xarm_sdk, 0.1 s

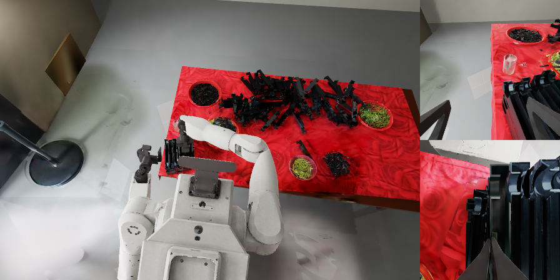R 482 161 126, -39 -8 -92, -20 98 0, 2. L 440 346 207, 94 1 -34, 0 -100 -1, 89. Camera -115 -24 1482, 45 3 -89, 11 -99 2
right.set_servo_cartesian([482.4, 160.7, 125.9, 179.8, -23.7, -168.6])
right.set_gripper_position(17)
left.set_servo_cartesian([439.5, 346.2, 206.9, -177.6, -69.9, -2.1])
left.set_gripper_position(841)

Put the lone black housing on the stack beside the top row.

right.set_servo_cartesian([482.7, 159.0, 122.1, 179.9, -23.8, -168.5])
right.set_gripper_position(3)
left.set_servo_cartesian([439.4, 349.4, 206.0, -177.5, -69.6, -2.3])
